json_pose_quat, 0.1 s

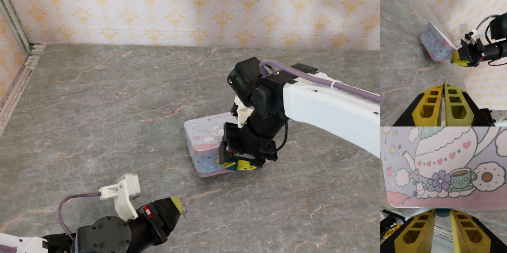R 283 -70 95, -1 30 -95, 5 -95 -30, 23. L 181 41 103, 76 -59 -28, -11 -54 83, 1. Camera -98 -19 697, 62 6 -78, 7 -100 -2
{"right": {"position": [0.283, -0.070, 0.095], "rotation": [0.153, -0.988, -0.027, 0.000], "gripper": 0.023}, "left": {"position": [0.181, 0.041, 0.103], "rotation": [0.452, 0.785, 0.157, 0.393], "gripper": 0.001}}

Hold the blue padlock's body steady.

{"right": {"position": [0.269, -0.072, 0.099], "rotation": [0.168, -0.982, -0.023, 0.080], "gripper": 0.000}, "left": {"position": [0.185, 0.019, 0.130], "rotation": [0.492, 0.725, 0.224, 0.426], "gripper": 0.000}}
